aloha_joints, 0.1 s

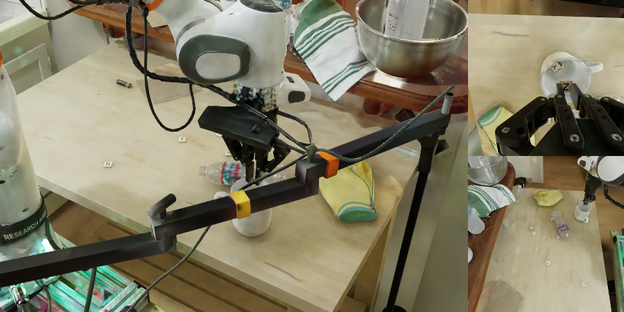R joints -31 -7 -14 -143 -2 137 -50, 317 -326 135, -1 0 -100, -10 100 0, 17. Camera -375 -796 811, 64 48 -60, 60 -80 0
[-0.548, -0.116, -0.251, -2.504, -0.039, 2.395, -0.881, 0.19]

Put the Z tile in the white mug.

[-0.547, -0.127, -0.253, -2.518, -0.043, 2.399, -0.860, 0.00]
